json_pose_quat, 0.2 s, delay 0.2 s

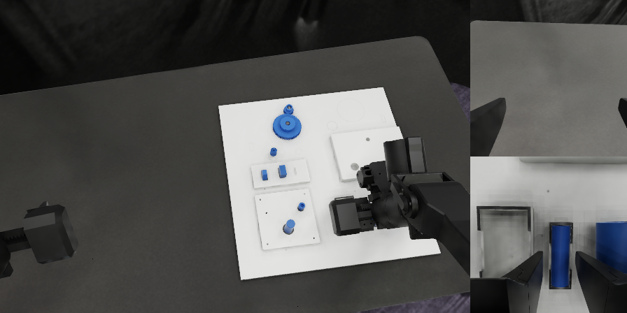R 307 -301 29, 23 -3 -97, -8 -100 1, 26. L 354 253 273, 74 2 -67, 1 -100 -2, 86. Camera 152 -6 757, 41 -8 -91, -22 -98 -1
{"right": {"position": [0.307, -0.301, 0.029], "rotation": [0.008, 0.992, -0.041, 0.117], "gripper": 0.026}, "left": {"position": [0.354, 0.253, 0.273], "rotation": [0.010, -0.914, -0.001, -0.406], "gripper": 0.086}}

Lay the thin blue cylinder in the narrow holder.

{"right": {"position": [0.307, -0.301, 0.045], "rotation": [0.007, 0.992, -0.044, 0.117], "gripper": 0.025}, "left": {"position": [0.354, 0.253, 0.274], "rotation": [0.010, -0.913, -0.001, -0.407]}}
